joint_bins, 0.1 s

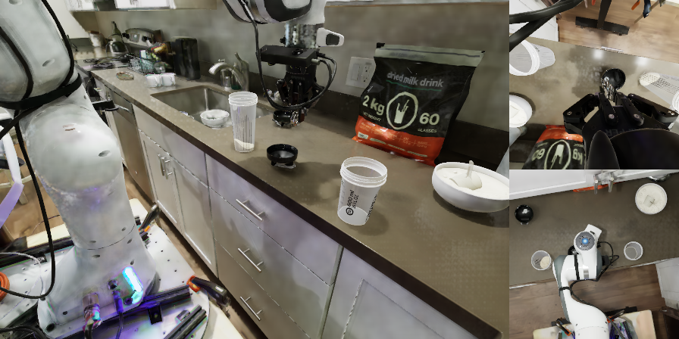R joints -1 -10 -4 -129 0 122 -13, 497 -45 174, 2 1 -100, -15 99 1, 21. Camera -24 -487 410, 55 66 -51, 76 -64 0

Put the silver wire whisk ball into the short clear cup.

125 128 125 129 127 127 122 0
